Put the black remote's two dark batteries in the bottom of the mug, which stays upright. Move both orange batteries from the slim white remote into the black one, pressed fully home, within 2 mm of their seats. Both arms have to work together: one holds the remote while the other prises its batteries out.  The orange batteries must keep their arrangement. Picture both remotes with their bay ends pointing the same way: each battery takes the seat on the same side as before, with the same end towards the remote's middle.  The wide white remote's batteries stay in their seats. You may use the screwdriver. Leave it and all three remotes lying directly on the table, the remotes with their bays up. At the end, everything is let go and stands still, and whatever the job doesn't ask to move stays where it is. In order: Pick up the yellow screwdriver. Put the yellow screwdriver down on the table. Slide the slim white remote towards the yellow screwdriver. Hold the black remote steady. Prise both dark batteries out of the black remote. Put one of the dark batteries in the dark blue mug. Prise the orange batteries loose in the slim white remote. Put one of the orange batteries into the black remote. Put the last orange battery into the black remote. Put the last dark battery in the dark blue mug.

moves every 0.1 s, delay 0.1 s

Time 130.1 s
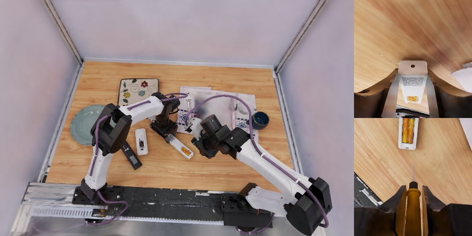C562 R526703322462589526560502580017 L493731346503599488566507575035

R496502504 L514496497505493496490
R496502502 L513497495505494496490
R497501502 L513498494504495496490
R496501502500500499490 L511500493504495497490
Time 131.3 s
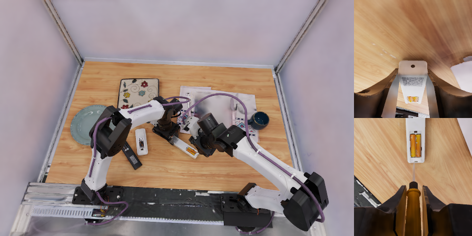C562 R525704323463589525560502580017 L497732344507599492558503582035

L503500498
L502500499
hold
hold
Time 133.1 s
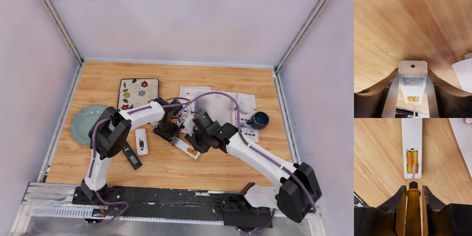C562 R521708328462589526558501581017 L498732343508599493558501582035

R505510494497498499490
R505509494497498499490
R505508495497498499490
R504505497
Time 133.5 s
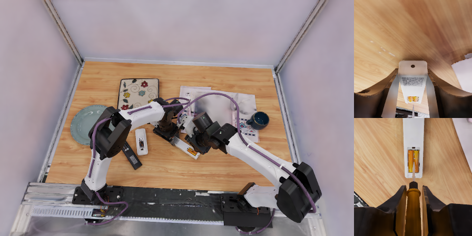C562 R521709327462589525557502582017 L498732343508599493558501582035

R503503498
R502502498
hold
hold
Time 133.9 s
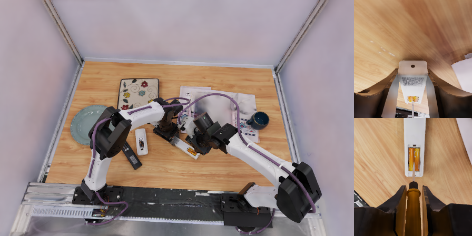C562 R522710327462590523557503582017 L498732343508599493558501582035

hold
R501502500
R501504500
R501505500
R500506501
R499506502
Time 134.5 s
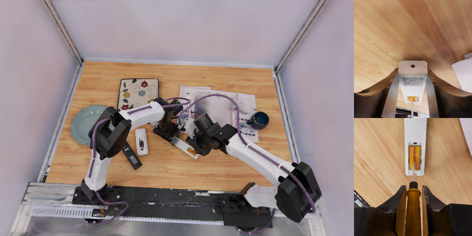C562 R523711326463590522557503582017 L498732343508599493558501582035

R499507501
R499505501
R499504500
R499504500
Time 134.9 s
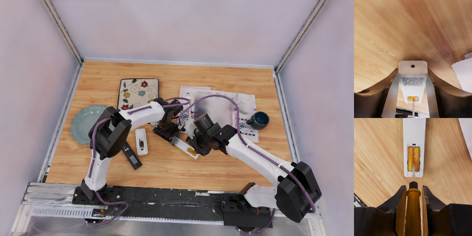C562 R522712327462590523557503582017 L498732343508599493558501582035

R499504500
R499504500
R499504500
R500503500
R500503500
R500503500
R500503500
R500503500
R500503500
R500503500
R500503500
R500503500
R500503500
R500511500
R500518500
R500523500500501500490
R500526500
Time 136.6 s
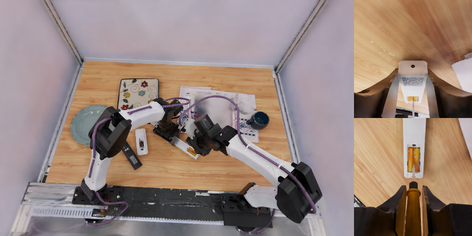C562 R522713327461589524556502582017 L498732343508599493558501582035

R500524500
R500522500
R498513498503501495490
R497505495508502491490
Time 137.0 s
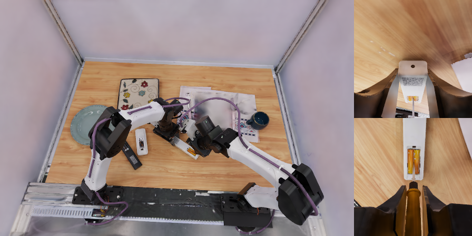C562 R522714327460588525556502583017 L498732343508599493558501582035

R499504496507502491490
R500506497505503493490
R503506499501504497490
R502506499500504498490
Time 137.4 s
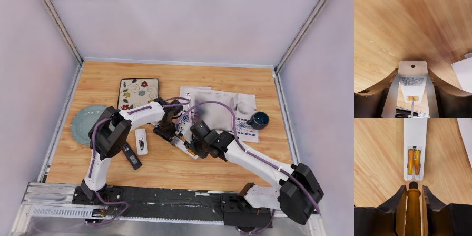C562 R521714326465589530555494583017 L498732343508599493558501582035

R502507499500503498490
R502506499500503498490
R502506499500503498490
R502507499500503498490
R502506499500503498490
R502506499500503498490
R502506499500503498490
R502506499500503498490
R502507499500503498490
R500507496505503494490
R497507494511503490490
R495508492516503487490
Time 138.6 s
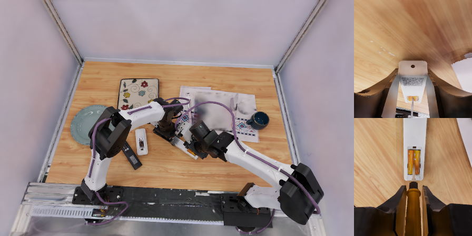C562 R521714325467588532555491583017 L498732343508599493558501582035

R495508493518504486490
R496509493517505488490
R496509495516506490490
R497509496513506493490
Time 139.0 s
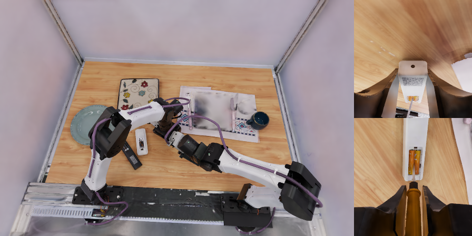C562 R519715323478585548550467580017 L498732343508599493558501582035

R498508497512506494490
R498507497511506495490
R498506497511506494490
R498506497511506495490
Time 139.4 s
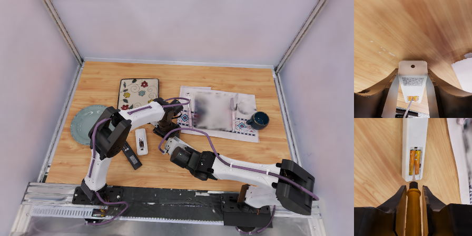C562 R518715321486580558546453576017 L498732343508599493558501582035

R499505499508506497490
R500504500505506500490
R500503501502505502490
R500503500500504502490
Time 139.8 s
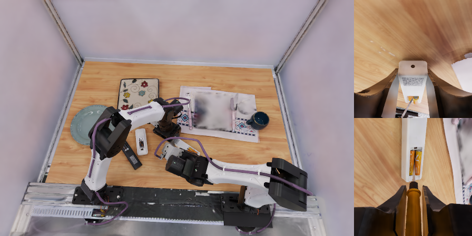C562 R517716321490576565544445571018 L498732343508599493558501582035

R500502498499503502490
R500502498499503502490
R500502498499503501490
R500502498
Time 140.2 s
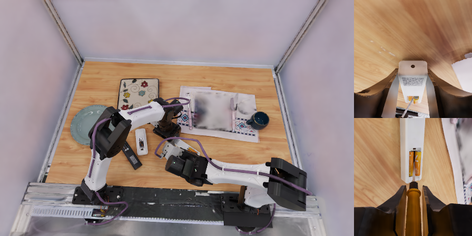C562 R517716321491575566546445569018 L498731343508599493558501582035

R500502498
hold
hold
hold
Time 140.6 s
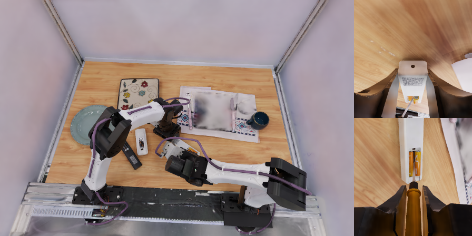C562 R517716321491575566548445568018 L498731343508599493558501582035

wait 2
R499498497
R498494496
R497491495
R496488493
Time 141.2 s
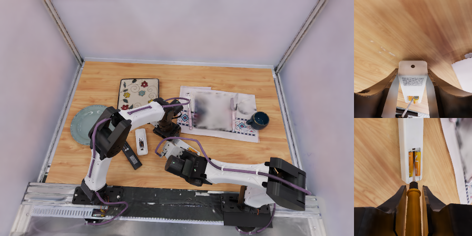C562 R517716321492575566549445568018 L498731343508599493558501582035

R495485492
R494482491
R498477493494498503490 L501500502
R501471495489498508490 L501500503
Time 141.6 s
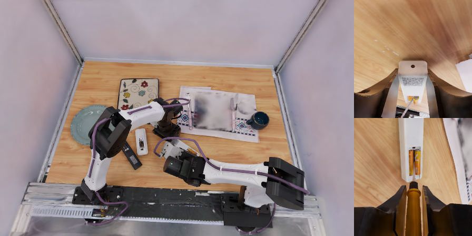C562 R516715319493576565549446569018 L498731342508599491558503581035

R504472501484498513490 L502500504
R504472506480498516490 L502500504
R503477509480496516490 L502500504
R502480509480494515490 L500500503
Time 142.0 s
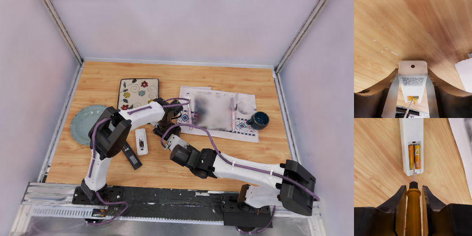C562 R519712320486584552558465573018 L498731343509599492558502581035

R501482508482492514490
R500483506484491513490
R499483504487491512490
R497483502493491509490
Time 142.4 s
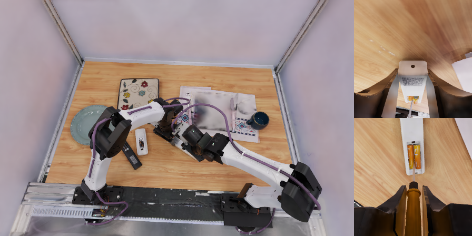C562 R521711324475590535563488576018 L499732343509599493558501582035

R497484502494491508490
R498484504494492508490
R500485507493493509490
R500485509493494508490
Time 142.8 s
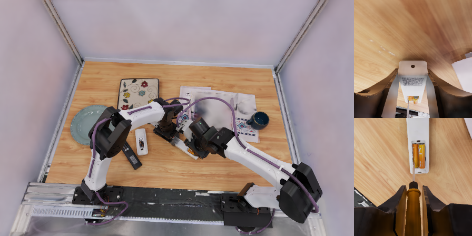C562 R522711324467591524562502578018 L499732343509599493558501582035

R498485506497493506490
R496485504500493504490
R496484503503493503490
R497484504504494502490
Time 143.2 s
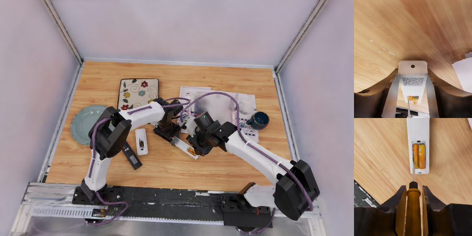C562 R522711325462591518562511578018 L499732343509599493558501582035

R497485504504495502490
R497485504503495502490
R498486503503496502490
R500490503503498501490
